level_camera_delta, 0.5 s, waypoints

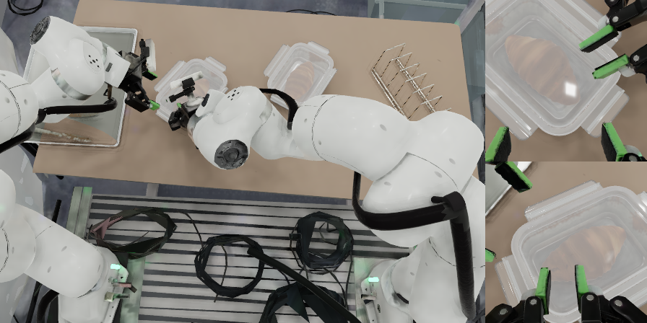R -135 1019 567, -37 64 67, 88 0 48, 22. L -217 1019 604, 54 84 7, 14 -1 -99, 80. Camera 1114, 1 93 37, 100 -1 0

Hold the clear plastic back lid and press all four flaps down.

R500520499500500500501 L500500500500500500501
